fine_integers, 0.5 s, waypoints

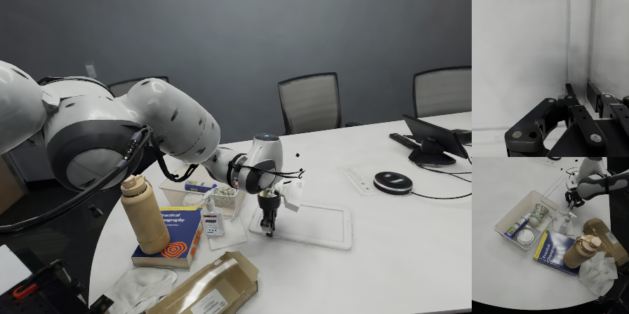R 680 -244 19, 0 0 -100, -98 -20 0, 24. Camera 118 -541 634, 72 52 -46, 54 -84 -10
67977,-24378,1907,-24288,19860,6,2442

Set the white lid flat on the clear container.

69876,-24794,14493,-24351,19905,152,31
